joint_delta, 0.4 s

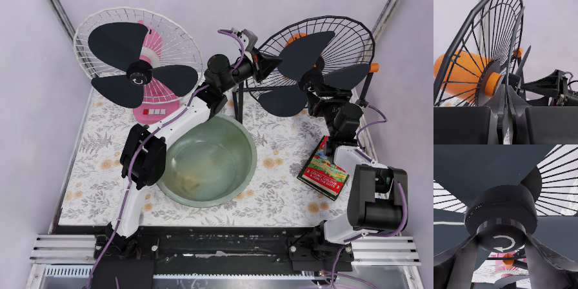R joints -7 87 41 43 -10 93, 460 -296 255, 100 6 -3, -4 6 -100, 53. L joints -37 126 111 32 24 -19, 464 -156 374, 44 -86 26, -90 -41 16, 3. Camera -171 11 966, 51 1 -86, 1 -100 -1

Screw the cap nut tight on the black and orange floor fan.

R500510489522505597459 L499498494478521504497
